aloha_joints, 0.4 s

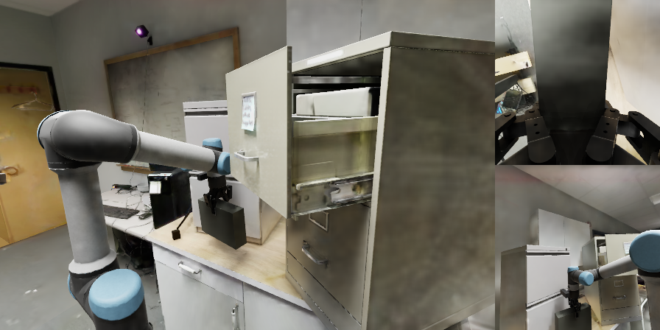R joints -186 -89 108 -113 -91 -84, 504 76 228, 6 -2 -100, 97 -22 6, 54. Camera -263 -572 650, 82 53 -23, 54 -84 -4
[-3.253, -1.549, 1.890, -1.970, -1.584, -1.457, 0.63]

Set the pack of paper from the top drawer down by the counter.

[-3.258, -1.409, 1.906, -2.063, -1.572, -1.492, 0.15]
